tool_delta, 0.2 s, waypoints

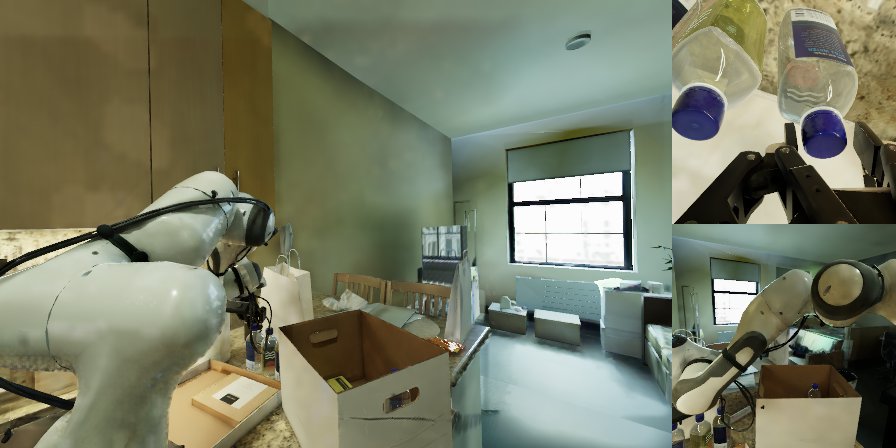R -335 404 1093, 12 93 35, -94 0 33, 47. Camera 574, 0 0 100, 100 2 0

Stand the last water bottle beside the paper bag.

R495483448500500500499
